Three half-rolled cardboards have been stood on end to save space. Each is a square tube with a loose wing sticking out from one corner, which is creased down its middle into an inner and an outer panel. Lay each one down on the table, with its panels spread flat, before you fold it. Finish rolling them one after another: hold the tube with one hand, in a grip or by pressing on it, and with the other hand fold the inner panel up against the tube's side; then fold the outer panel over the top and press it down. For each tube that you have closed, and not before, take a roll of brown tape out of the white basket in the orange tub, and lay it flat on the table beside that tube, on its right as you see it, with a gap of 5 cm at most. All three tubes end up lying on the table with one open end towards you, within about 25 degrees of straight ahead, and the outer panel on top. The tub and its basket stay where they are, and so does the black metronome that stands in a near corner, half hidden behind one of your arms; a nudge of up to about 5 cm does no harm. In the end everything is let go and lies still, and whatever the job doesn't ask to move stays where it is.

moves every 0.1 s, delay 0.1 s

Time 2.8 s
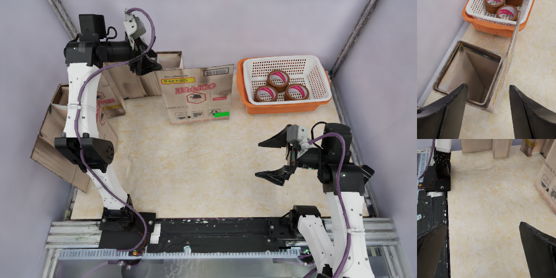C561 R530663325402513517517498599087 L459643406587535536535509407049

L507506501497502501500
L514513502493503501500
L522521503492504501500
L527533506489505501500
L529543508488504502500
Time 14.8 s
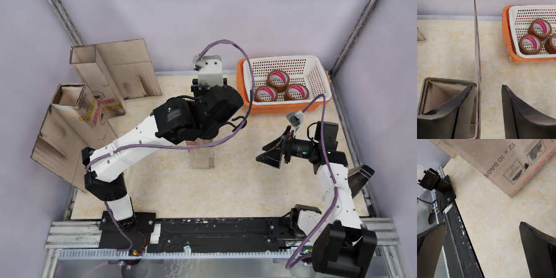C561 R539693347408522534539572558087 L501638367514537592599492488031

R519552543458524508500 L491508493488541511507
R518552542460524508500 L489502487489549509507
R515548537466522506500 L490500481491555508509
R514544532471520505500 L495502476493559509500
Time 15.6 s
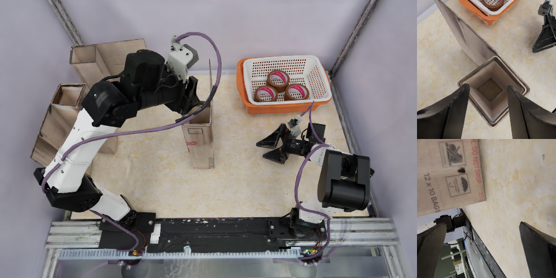C561 R545721363417537542537592491087 L487636363564552556566499425044

R504501504502503499500 L498515459500560495500
R503500503 L499509461501557489500
R503501502 L503506466502549486500
R503501501 L505503472502542483500
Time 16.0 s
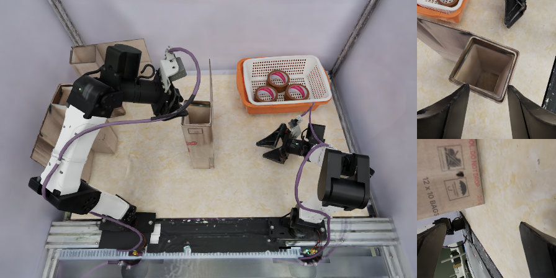C561 R546721364418537544537592491087 L483640356583551523526500404044

R503501501 L508502477500531486500
L508501482499522490500
L508500486498515493500
L506502490496510495500
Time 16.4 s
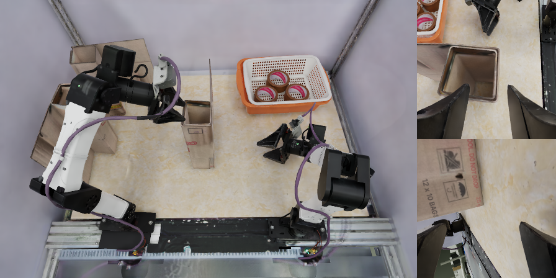C561 R547722364419537545538592491087 L484639352590543504502503400044

L505503492495508496500
L504504493495507497500
L503505495495505498500
L503505497495504499500
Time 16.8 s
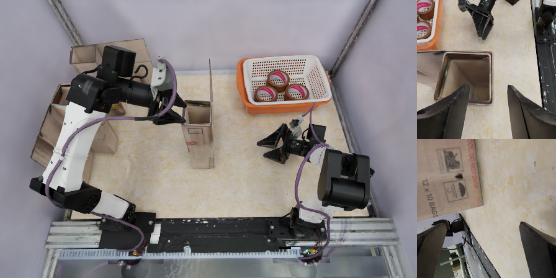C561 R547722364419537545538592492087 L484639350591541499497504400044

L503505500496502499500
L502503501497501500500
hold
hold
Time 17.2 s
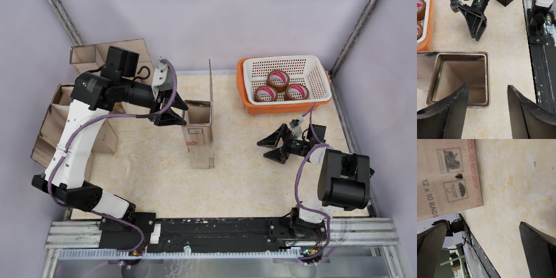C561 R547722364419537545538592492087 L485641349592540494494499400044

L499497500
L499497500
L499497500
L500497500
L500497500
hold
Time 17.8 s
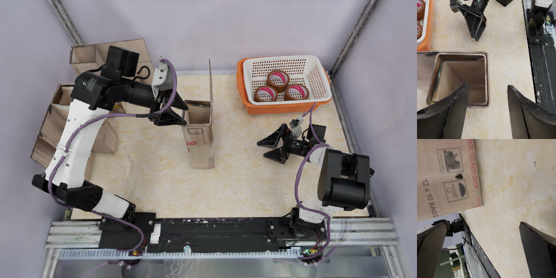C561 R547722364419537545538592492087 L485640349592540494494499400044

hold
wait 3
L504509501
L508518501500501500500
L514528501500501500491
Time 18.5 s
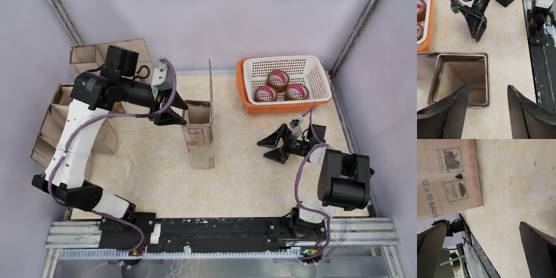C561 R547722364419537545538592492087 L485641349592540494494499400044

L519531500501501500491
L523528501504501499490
L523524503506499499500
L520518505506498498500
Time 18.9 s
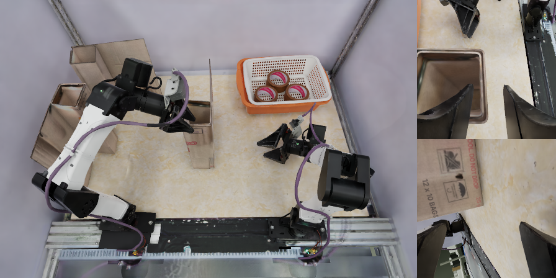C561 R547722364419537545538592492087 L490652348591541490491494401034

L517513506506497498500
L511505506505497498500
L507502505504497499500
L503501504503498499500
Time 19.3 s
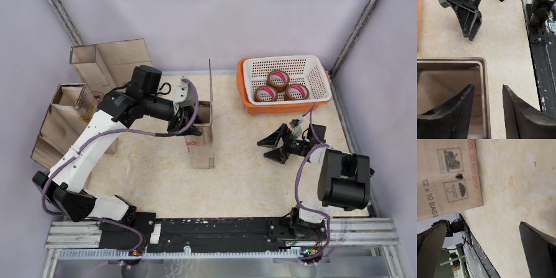C561 R547722364419537545538592492087 L495656349591540491492497400033

L502501502503498500500
L502502501
L501502501
hold
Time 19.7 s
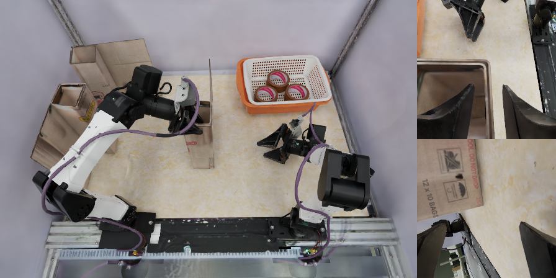C561 R547722364419537545538592492087 L495656349591540492493498400033

hold
hold
hold
hold
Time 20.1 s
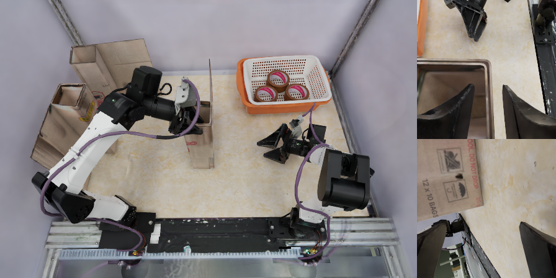C561 R547722364419537545538592492087 L495656350591540494494500400033

hold
hold
L500500499499501500467
L500500499499501500467
L500500499499501500480
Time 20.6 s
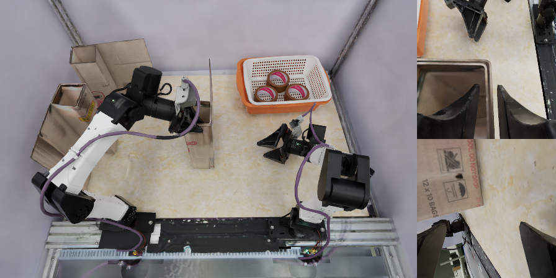C561 R547722364419537545538592492087 L495656350591540494494500400007

L500500499499501500494
L500500499499501500494
L500500499499501500494
L500496499
L500492499
L500486499
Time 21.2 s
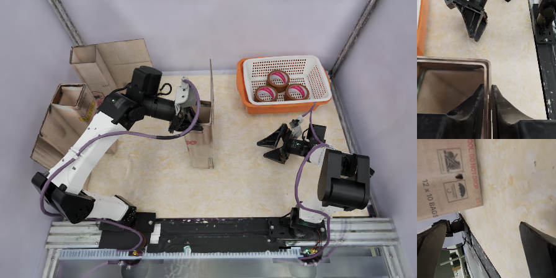C561 R547722364419537545538592492087 L495656350591540494494500400007

L501482499
L501484500
L501489500
L501494499
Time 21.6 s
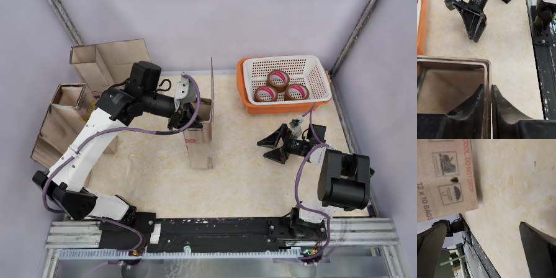C561 R547722364419537545538592492087 L495652349591541494494499400007

L501496500
L502495501
L502495501
L502495501
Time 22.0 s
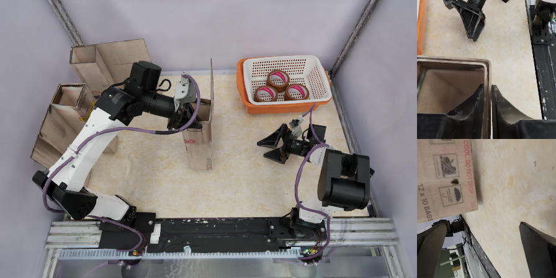C561 R547722364419537545538592492087 L495653349591541493494498400007

L501495500
L501496500
L501497500
L501498500
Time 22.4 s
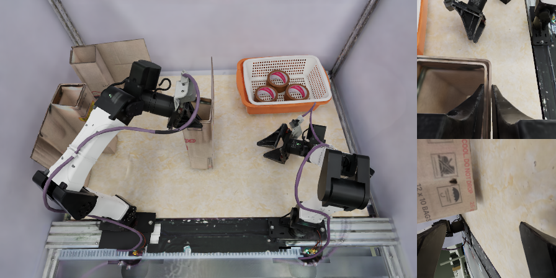C561 R547722364419537545538592492087 L495652349591541493493499400007

hold
hold
hold
hold
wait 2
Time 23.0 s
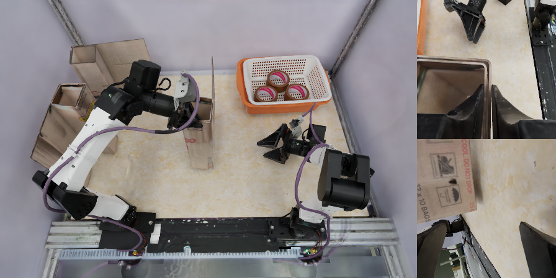C561 R547722364419537545538592492087 L495651349591540493493499400007

hold
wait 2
L500498494506500503494
L501496487511500505494
L498497478520501510494
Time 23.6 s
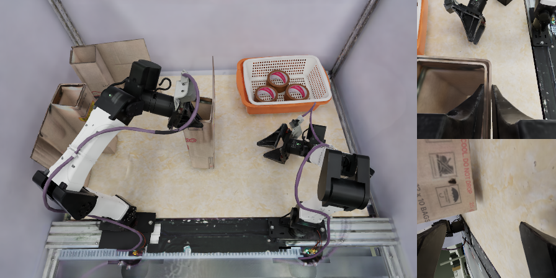C561 R547722364419537545538592492087 L496651348591540493492500400007

L491499472527501515494
L480507471533502521494
L472515473537502525494
L464531480537503530494
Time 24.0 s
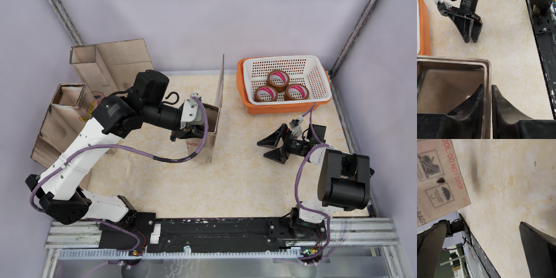C561 R547722364419537545538592492087 L498650336586550495482521404007

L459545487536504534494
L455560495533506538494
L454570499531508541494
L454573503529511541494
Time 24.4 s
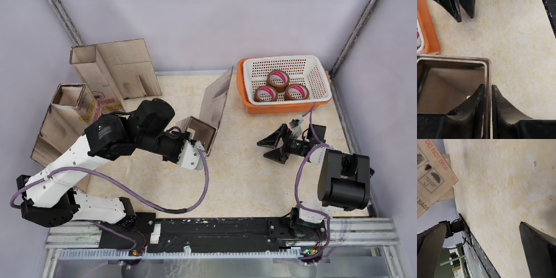C561 R547722364419537545538592492087 L492660325572570504464542417004

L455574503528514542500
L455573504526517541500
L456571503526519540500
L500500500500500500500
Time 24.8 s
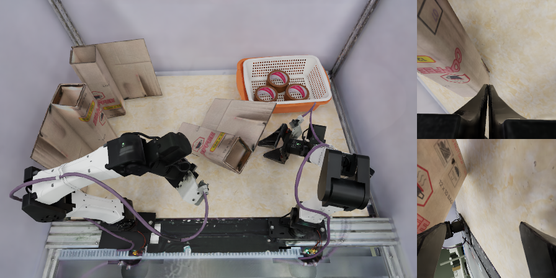C561 R547722364419537545538592492087 L483686320541591512432538437000

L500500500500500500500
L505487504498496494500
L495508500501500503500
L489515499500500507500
